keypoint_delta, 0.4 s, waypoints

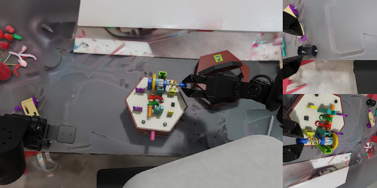R 141 728 269, -61 72 34, 11 -35 93, 14. L -343 826 120, -18 98 5, -11 4 -99, 46. Camera 914, 0 95 31, 100 0 0

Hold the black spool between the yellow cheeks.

R500500500502496513499505487 L482512490505500490495500500
